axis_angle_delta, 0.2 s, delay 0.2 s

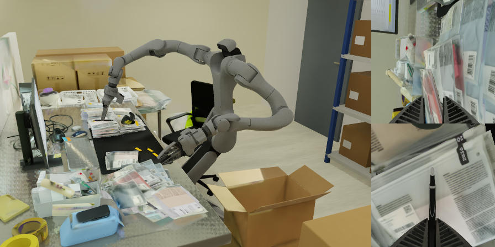R 405 -471 101, 32 -12 -94, 35 94 0, 7. L 226 334 136, 90 -1 -44, -44 -6 -90, 24. Base. Camera 615 1715 841, -33 -88 -34, -94 35 0

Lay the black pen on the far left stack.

right position: 0.0 0.2 0.0; rotation: 0.09 0.07 0.99 0.3; gripper: 2.9
left position: 0.0 0.0 0.0; rotation: 0.33 -0.84 0.43 0.1; gripper: 2.6
